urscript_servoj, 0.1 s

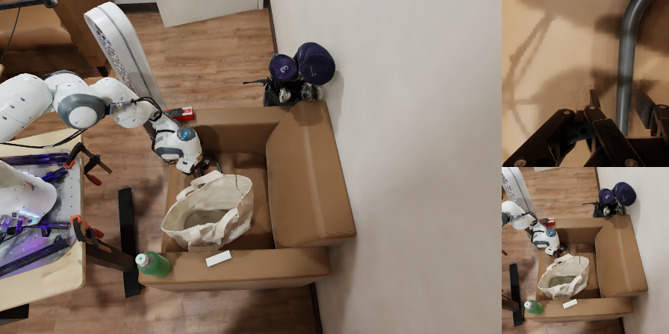R joints 23 77 -11 -89 32 162 75, 566 95 -204, -3 -1 -100, 100 9 -3, 40. Camera 646 -557 1054, 13 44 -89, 96 -28 0
servoj([0.4079, 1.3467, -0.1874, -1.5546, 0.5562, 2.8233, 1.3136])
rq_move(140)

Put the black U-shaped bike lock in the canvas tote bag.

servoj([0.3767, 1.4218, -0.1661, -1.4652, 0.5620, 2.8428, 1.3055])
rq_move(139)
